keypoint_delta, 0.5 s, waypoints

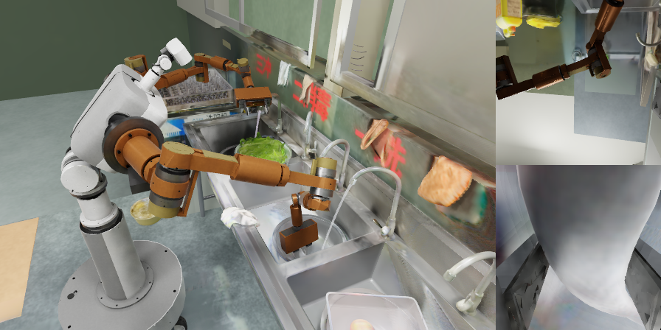R 229 1035 822, 17 97 -20, 89 -7 44, 30. L 39 520 1159, 16 20 -96, 99 0 17, 76. Camera 836, 0 56 83, 100 0 0

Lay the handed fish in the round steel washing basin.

R470334520484507553475506551 L502501503496500499505500500
